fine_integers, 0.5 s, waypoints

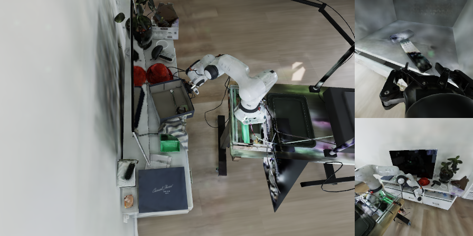R 494 -299 22, 73 44 -53, 51 -86 -1, 87. Camera 410 802 1783, 3 -46 -89, -100 -8 1
49405,-29904,2200,-24454,-6697,-13573,8720

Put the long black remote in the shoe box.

50295,-28790,1728,-24563,-6673,-13541,8698
